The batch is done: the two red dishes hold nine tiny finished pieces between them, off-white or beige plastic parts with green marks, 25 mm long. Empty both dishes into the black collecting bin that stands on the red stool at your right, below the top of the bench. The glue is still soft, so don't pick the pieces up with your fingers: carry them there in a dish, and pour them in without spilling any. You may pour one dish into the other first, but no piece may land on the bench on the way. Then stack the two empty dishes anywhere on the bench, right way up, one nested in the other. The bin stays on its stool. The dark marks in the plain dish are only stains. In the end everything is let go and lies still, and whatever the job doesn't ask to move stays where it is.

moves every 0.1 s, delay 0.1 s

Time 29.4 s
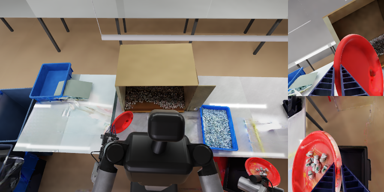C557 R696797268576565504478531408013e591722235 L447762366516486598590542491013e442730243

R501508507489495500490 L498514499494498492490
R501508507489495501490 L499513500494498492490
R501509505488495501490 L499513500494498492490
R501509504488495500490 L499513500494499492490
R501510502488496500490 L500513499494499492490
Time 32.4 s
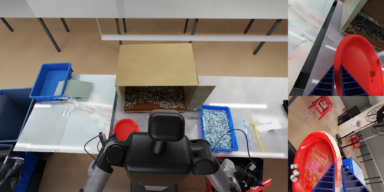C557 R706819271593523471504415447013e611751266 L442804363512545589589455511013e428729250

R500505500494499498490 L499513500494499493490
R498500500499499501490 L499512501495499493490
R496496499503498503490 L499514500495498493490
R496494501505498503490 L499514500495499494490
R494493503507498505490 L500513500496499494490
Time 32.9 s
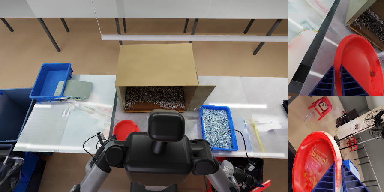C557 R705819269594521473505413451013e611751265 L441812363516553583581444520013e421730255

R493490503509497507490 L500513500496499495490
R493488502510496507490 L500513500496499495490
R492488502510496507490 L499513500498500497490
R491488502510496508490 L500514500
R492488502510497507490 L500514500499500499490
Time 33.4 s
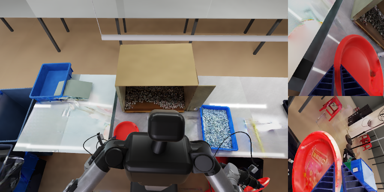C557 R702815269592536482518424438013e610738253 L441819363519556580576440524013e416731260

R492487502510497507490 L500510501
R491488503511496508490 L500507502
R492487502510496507490 L501506501
R492487501510497507490 L501504500500500500516
R492487502510497508490 L500503499500500500516
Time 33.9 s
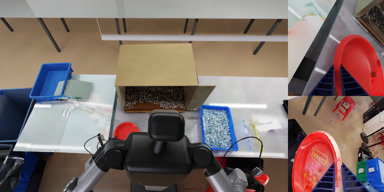C557 R699809269587548494529438427013e608724243 L441822363520556580576439524013e416734262

R492488502510496507490 L500501500500500500513
R492488502510496507490 L499498500
R490488500510497508490 L497495500
R492487501510497507490 L496494499
R492488501510497507490 L494491499
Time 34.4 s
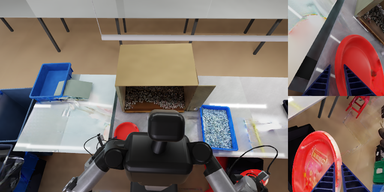C557 R695803270579560511541460418013e604708238 L440822362520557580576439524028e415732263

R491488500510497508490 L492489497
R492488498509497507490 L492489497
R494487495509498507490 L492490497500500500535
R494487495510498507490 L492489498500500500535
R495487495508498506490 L492489498500500500521
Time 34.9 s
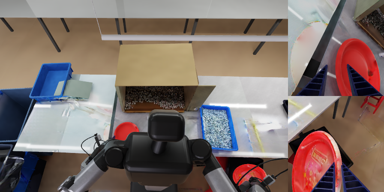C557 R690796271569566529551483415013e600698236 L437817361520557580576439524050e411726263

R494488495508498507490 L492489498500500500505
R494488497509497507490 L492489497
R495488495509498506490 L493489497
R495488495509499506490 L492489497
R494487495509498507490 L492488498
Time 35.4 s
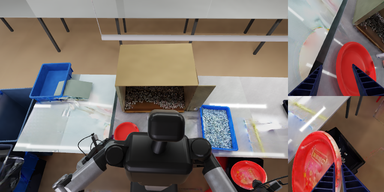C557 R686790271559567544556505417013e598694236 L432812360520557580576439524063e408718264

R495488496508498507490 L492489498
R499494496504500503490 L496494499
R501498497
hold
hold
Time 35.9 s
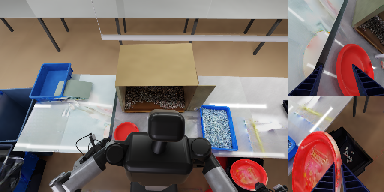C557 R685787270554567551557516419013e598692236 L430808359520557580576439524063e406713265

hold
R495500505502499501490e498501499
R481500519505497504490e494501497
R461499538509494509490e488501495
R442495555513491513490e482500493
R430489562515489515490e478501492
R421484564514487516490e475501492
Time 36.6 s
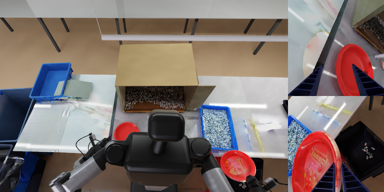C557 R667785286540564565560536428013e592693234 L430808359520557580576439524063e406713265

R416479560512486516490e474500493
R417477553509486514490e474500494
R423478543506487512490e475501495
R434480533504488510490e479501497
R449485523502490507490e485501498
